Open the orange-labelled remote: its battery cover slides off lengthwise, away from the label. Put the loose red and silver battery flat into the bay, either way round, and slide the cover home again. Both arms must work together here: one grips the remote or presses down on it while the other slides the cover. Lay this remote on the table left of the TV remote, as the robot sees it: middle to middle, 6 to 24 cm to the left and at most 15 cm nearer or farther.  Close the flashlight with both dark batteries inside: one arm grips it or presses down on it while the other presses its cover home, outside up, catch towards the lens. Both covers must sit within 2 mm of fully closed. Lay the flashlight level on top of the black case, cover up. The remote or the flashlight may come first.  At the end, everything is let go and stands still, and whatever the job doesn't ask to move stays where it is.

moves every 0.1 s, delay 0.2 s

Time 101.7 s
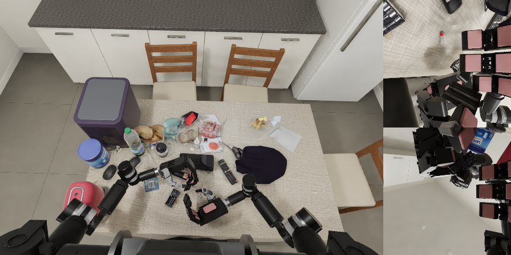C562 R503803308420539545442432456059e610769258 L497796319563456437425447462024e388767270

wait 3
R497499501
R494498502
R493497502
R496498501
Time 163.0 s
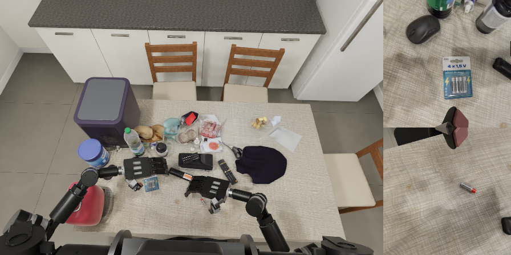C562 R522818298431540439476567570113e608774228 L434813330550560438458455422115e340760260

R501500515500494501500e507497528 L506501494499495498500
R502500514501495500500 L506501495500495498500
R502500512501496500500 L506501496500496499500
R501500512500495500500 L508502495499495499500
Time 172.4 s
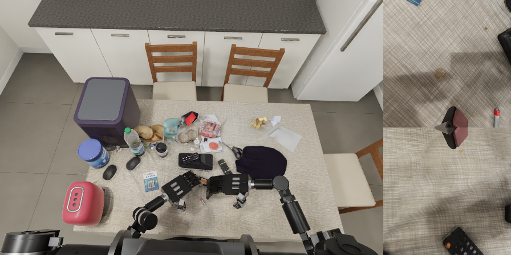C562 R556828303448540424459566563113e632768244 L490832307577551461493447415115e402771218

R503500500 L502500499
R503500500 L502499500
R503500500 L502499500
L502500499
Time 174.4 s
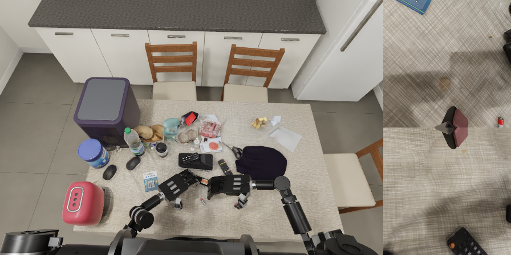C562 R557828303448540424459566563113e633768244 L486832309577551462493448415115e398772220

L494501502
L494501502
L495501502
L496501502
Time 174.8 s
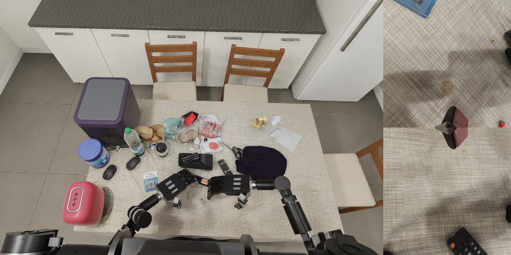C562 R557828303448540424459566563113e633768244 L483833310578550463493448415115e396772220

L496500502501499500500
L496500502
L498501500
L498500501
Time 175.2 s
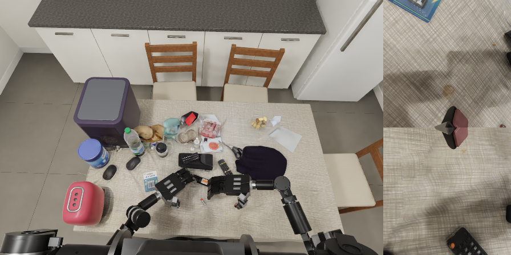C562 R557828303448540424459566563113e633768244 L482833311579550464494448415115e394773220

L497500501
L497500501
L497500501
L498500501
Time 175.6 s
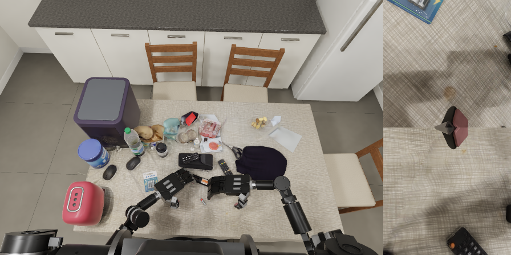C562 R557828303448540424459566563113e633768244 L481833311579550464494448415115e393773220

L498501501
L498500502
L497500502
L497500501500499499500
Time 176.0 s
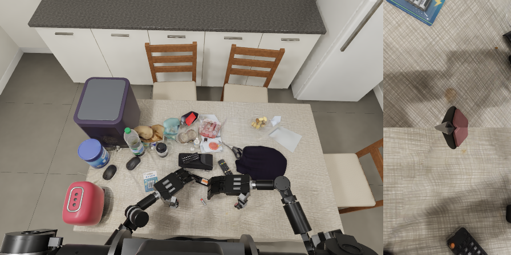C562 R557828303448540424459566563113e633768244 L480833311579550464494448415115e392773221

L498500501
L498501501
L498500501
L498500501
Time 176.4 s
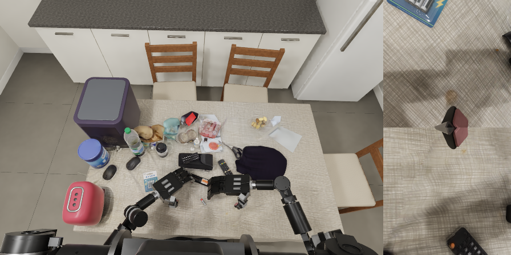C562 R557828303448540424459566563113e633768244 L479833312579550465494448415115e391773221

hold
hold
hold
hold
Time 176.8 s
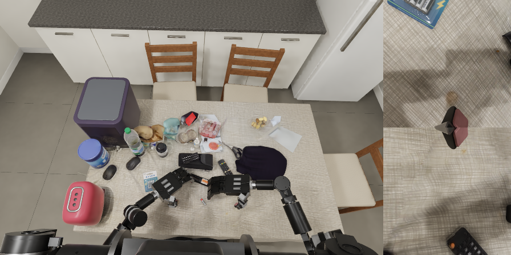C562 R557828303448540424459566563113e633768244 L478833312579550465494448415115e391773221

L498500500
L496500501
L496500502
L497499501
L498496500
L499494500
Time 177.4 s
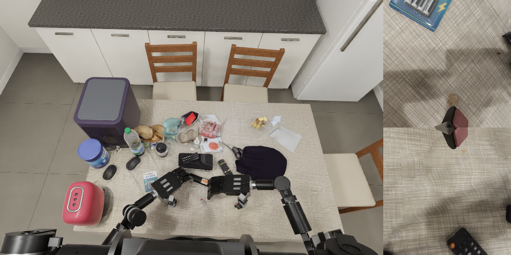C562 R557828303448540424459566563113e633768244 L477833313579550465494448415115e390773221

L499491501
L497488501
L498492501
R500498500 L495494502
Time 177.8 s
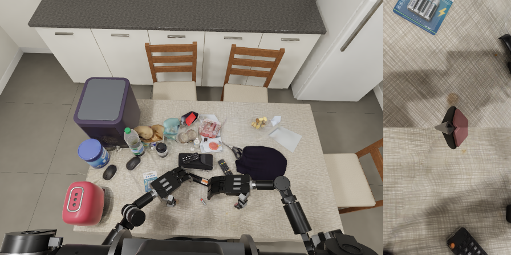C562 R557828303448540424459566563113e633768244 L476830313579550465494448415115e390773221

R500497500 L491492502
R500496501 L489491502
R500496501 L490491503
R500496500 L490492503501501500500
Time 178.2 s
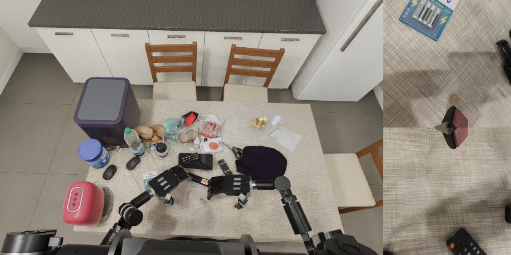C562 R557828303448540424459566563113e633768244 L473826314579550465494448415115e389773220

R500498500 L494495502
R499497501 L493496502
R497495500502500500500 L490494503
R496495500503501501500 L489493503
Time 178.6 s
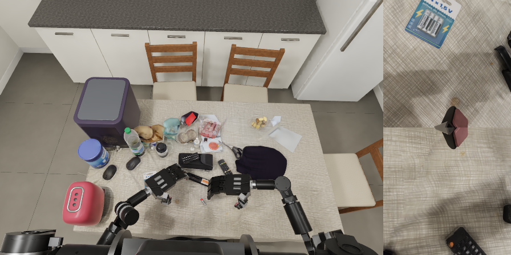C562 R557826303448540424459566563113e633768244 L470824315579550464493449414115e387773220

R496495500 L489492503
R496495500501501500500 L489493503
R492497500504502501500 L493496502
R488499499506502501500 L498499501
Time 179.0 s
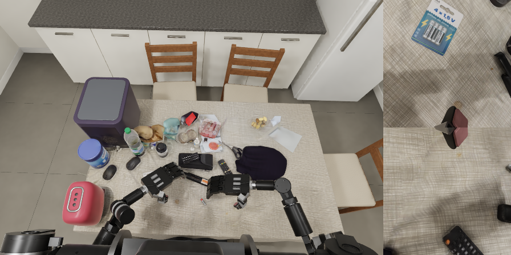C562 R556824303447541426459564565113e633769241 L465820316579550464493449414115e384773221

R486500497505502501500
R486500498505503502500
R489500498505502501500
R489501498505502501500
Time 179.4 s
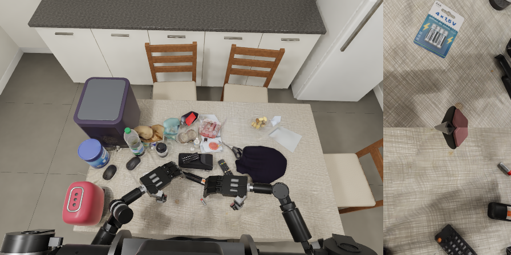C562 R550824303444546432461558571113e631770237 L464820316579550464494449414115e382773221

R487501499505503502500
R487501498505503502500
R487502498506503501500
R486502497506503501500
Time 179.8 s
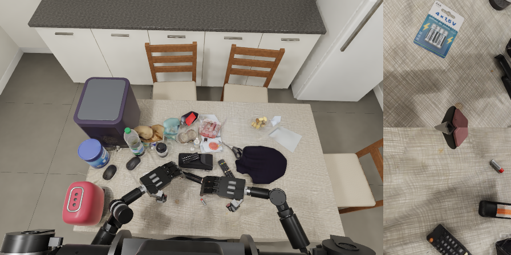C562 R545824303440551438463551578113e629771231 L464820316579550464494449414115e382773221

R489501497503502501500
R490503498504502501500e499501492
R488504499507503502500e498501487
R488504497506503502500
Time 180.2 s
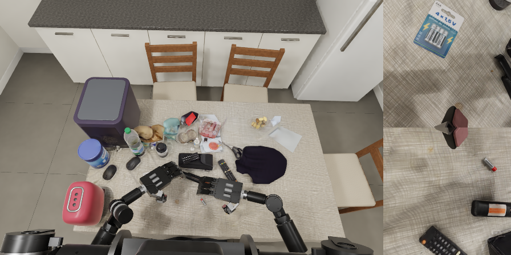C562 R540825302437555445466544583113e626772225 L464820316579550464494449414115e382773221

R487504497506503502500
R489503498505502501500
R489504497505503501500
R488505498507504502500
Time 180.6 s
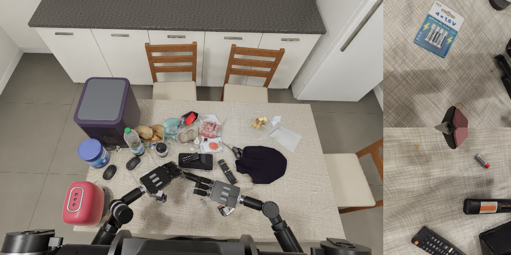C562 R535827302434559454469535589113e624772218 L464820316579550464494449414115e382773221

R488505497506503502500
R489505498505503502500
R492504498504503502500
R493503498504502501500
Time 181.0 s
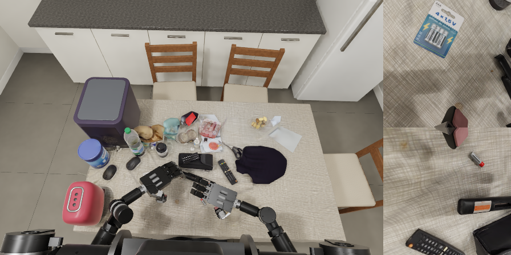C562 R530829302431562464473524593113e620772213 L464820316579550464494449414115e382773221

R492503499504502501500
R492503498504502501500
R493503498503502501500
R494502499503502502500
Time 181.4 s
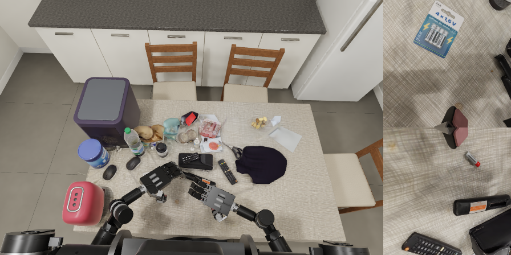C562 R527830302429564471476517596113e617772209 L464820316579550464493449414115e382773221

R495502500503502501500
R495502499502502501500
R495501499
R496502499502501501500
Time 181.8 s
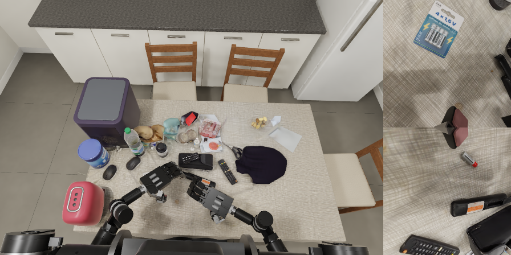C562 R524831302427564476479512597113e614772207 L464820316579550464493449414115e382773221

R497502500503501501500
R497501499
R497501500501501500500
R498501500
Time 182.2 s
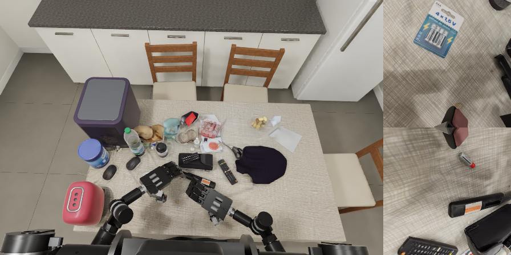C562 R523832301426564479480509598113e612772205 L464820316579550464493449414115e382773221

R498501500501501501500
R498501500
R498501500501501500500
R498500500
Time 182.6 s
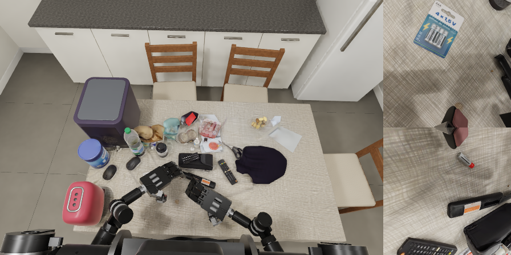C562 R522833301426564481481507598113e610772204 L464820316579550464494449414115e382773221

R497500500501501501500
R498501500
R498501500501501500500
R498501500502501500500
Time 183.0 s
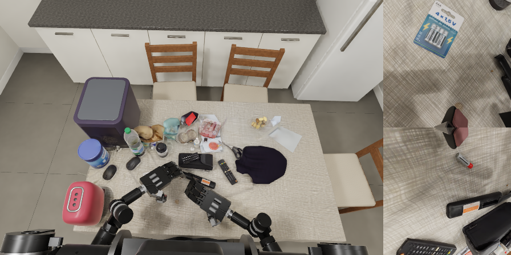C562 R521833301425564484482505598113e609772204 L464820316579550464494449414115e382773221

R498501500
R498501500501500501500
hold
hold
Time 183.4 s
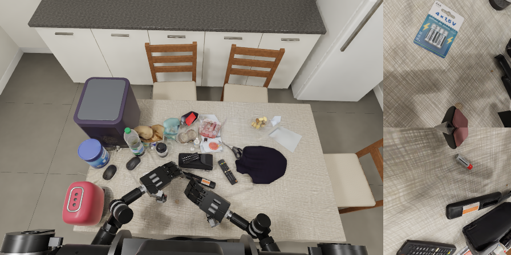C562 R520833301425565486483502599113e607771203 L464820316579550464494449414115e382773221

hold
hold
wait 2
R500500500500500500460
R500500500500500500460
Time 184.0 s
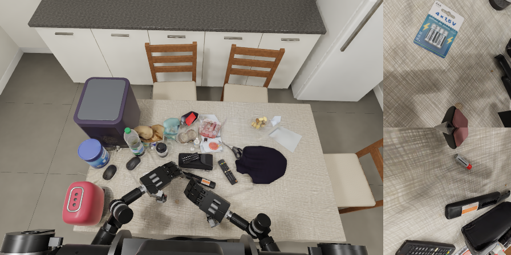C562 R520834301425564486483502599113e607771203 L464820316579550464493449414115e382773221

R500500500500500500494
R500500500500500500491
hold
hold
